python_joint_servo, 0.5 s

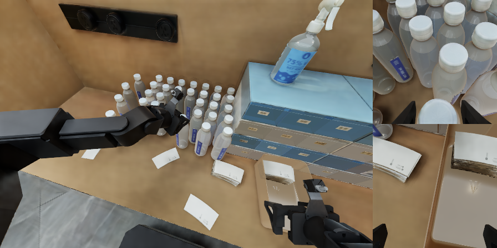R joints -27 61 13 -129 -62 -28 88, 489 -314 146, 56 14 -82, 25 -97 0, 94. L joints 89 -32 -87 102 87 37 -38, 676 41 196, 70 -44 -56, -54 -84 -1, 44. Torso joints 120. Base. Camera 363 -51 571, 61 15 -78, 27 -96 3
right.servo_j([-0.472, 1.061, 0.225, -2.260, -1.083, -0.485, 1.540])
right.gripper.move(0.094)
left.servo_j([1.548, -0.557, -1.521, 1.774, 1.516, 0.640, -0.658])
left.gripper.move(0.044)
torso.move(0.120)
base.move(0.000, 0.000, 0.000)

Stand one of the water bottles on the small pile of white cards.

right.gripper.move(0.095)
left.servo_j([1.546, -0.555, -1.521, 1.770, 1.516, 0.643, -0.663])
left.gripper.move(0.012)
